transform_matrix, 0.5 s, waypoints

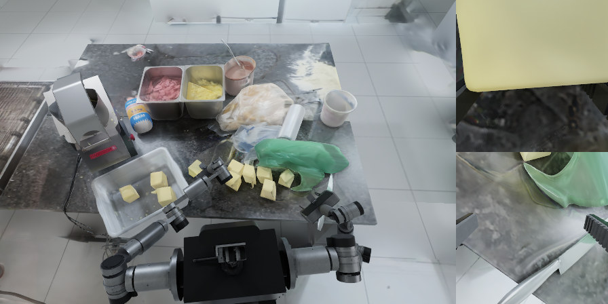R 317 -399 117, 56 1 -83, 48 -82 31, 92. L 561 115 27, 34 29 -89, 63 -78 -1, 69. Camera -150 2 1313, 55 -2 -83, -9 -100 -3
right matrix: 0.672 0.483 0.561 0.317 0.577 -0.817 0.013 -0.399 0.464 0.315 -0.828 0.117; gripper: 0.092
left matrix: 0.698 0.628 0.344 0.561 0.559 -0.778 0.286 0.115 0.447 -0.007 -0.894 0.027; gripper: 0.069

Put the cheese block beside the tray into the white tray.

right matrix: 0.672 0.483 0.561 0.317 0.577 -0.817 0.013 -0.399 0.465 0.315 -0.828 0.117
left matrix: 0.721 0.594 0.357 0.561 0.529 -0.804 0.270 0.109 0.447 -0.006 -0.894 0.028; gripper: 0.029
